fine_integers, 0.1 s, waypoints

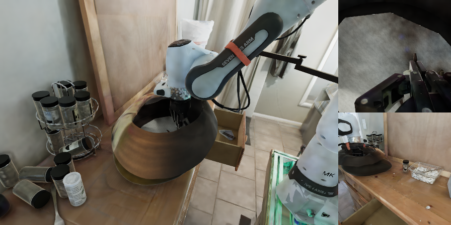R 464 27 327, -6 -12 -99, -83 56 -2, 5. Camera 240 594 789, 37 -76 -53, -88 -48 6
46440,2653,32717,14272,-26768,1177,463

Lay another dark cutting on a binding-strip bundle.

47246,5365,39717,14375,-26487,1060,0
